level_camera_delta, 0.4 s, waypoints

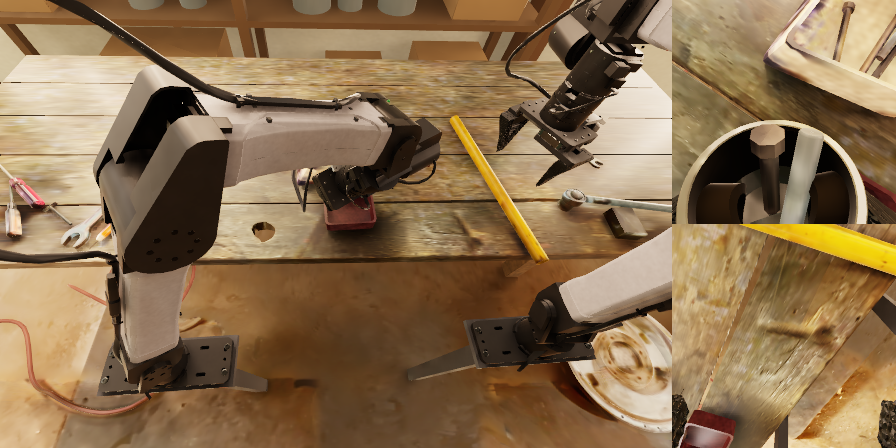R 342 384 364, -7 100 -5, 46 -1 -89, 93. L 6 456 359, -34 80 48, 82 0 58, 54. Camera 560, 2 86 51, 100 -3 0

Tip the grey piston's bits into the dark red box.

R500500500500500500501 L532508472489497495459
